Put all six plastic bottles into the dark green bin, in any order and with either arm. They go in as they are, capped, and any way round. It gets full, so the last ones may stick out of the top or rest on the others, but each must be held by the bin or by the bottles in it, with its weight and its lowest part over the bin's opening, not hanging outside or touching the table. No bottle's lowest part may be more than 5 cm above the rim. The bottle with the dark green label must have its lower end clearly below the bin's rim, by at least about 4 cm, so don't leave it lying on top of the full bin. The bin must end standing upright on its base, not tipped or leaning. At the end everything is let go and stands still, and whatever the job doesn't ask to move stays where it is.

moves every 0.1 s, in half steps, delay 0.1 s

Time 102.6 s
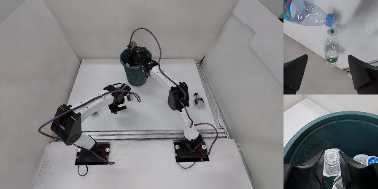C558 R473656422435529570573500568029 L443683348473588539531546417091

R508506519504504501500 L489504494498500509500
R507506517 L493500495
R505508513 L495500497
R501508508
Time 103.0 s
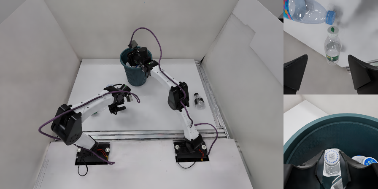C558 R474655424435527571574500567029 L441683348470587539530547417091

R498504502
hold
R498492498
R498490498
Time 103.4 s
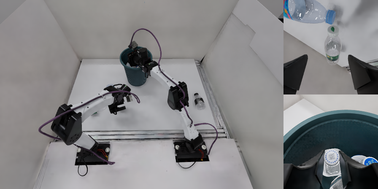C558 R474658425436528572575500567029 L441683348469587538530547417091

R498490498
R498490498
R498494498
R500496498
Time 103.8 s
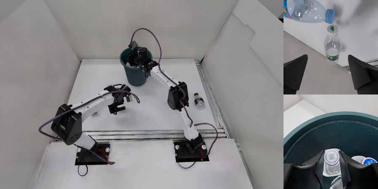C558 R474657425436527572575500567029 L441683347469587538529547417091

hold
hold
R500498498500500500520 L503520514504500497494
R500498498500500500520 L501540526505500495494
R500498498500500500517 L494568536505500495488
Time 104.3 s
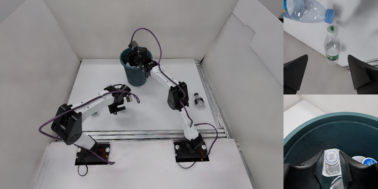C558 R474657425436527572575500567039 L441684347469587538529547416087

L492584544507500495488
L490582545507498493488
L496572542507500493490
L501552536507500493494
